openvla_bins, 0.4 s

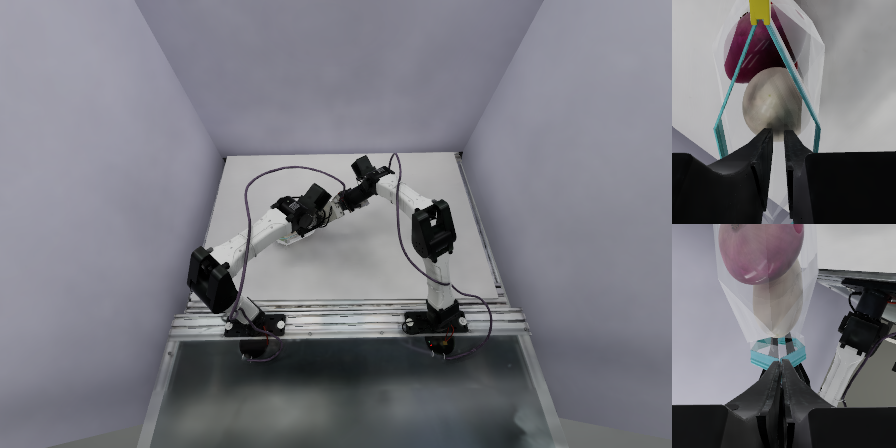R -26 -42 927, -75 45 48, 48 88 -8, 3. L -117 4 904, 2 3 100, 44 90 -4, 10. Camera 951, -2 -50 -87

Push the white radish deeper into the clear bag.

128 128 128 128 128 128 0 124 130 128 129 128 129 27
